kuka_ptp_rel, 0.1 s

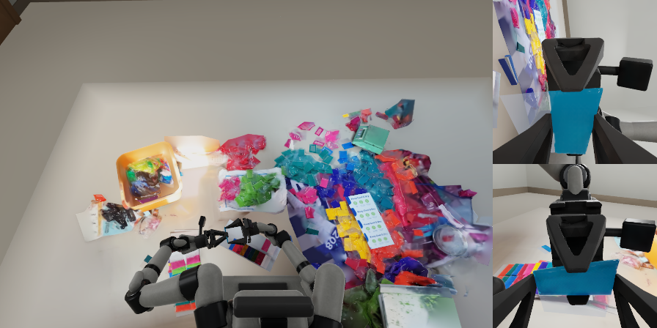R joints 1 12 -31 -85 6 -19 -74, 356 145 214, -24 97 0, 97 24 8, 66. L joints -6 66 -31 -95 92 42 -61, 356 158 213, 24 -97 0, -12 -3 99, 32. Camera -89 49 1465, 55 1 -83, 0 -100 -2

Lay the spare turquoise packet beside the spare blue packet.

R: PTP_REL {A1 -0.09, A2 -0.07, A3 -0.13, A4 0.17, A5 0.04, A6 -0.15, A7 -0.09}
R: GRIP(83.0)
L: GRIP(28.1)
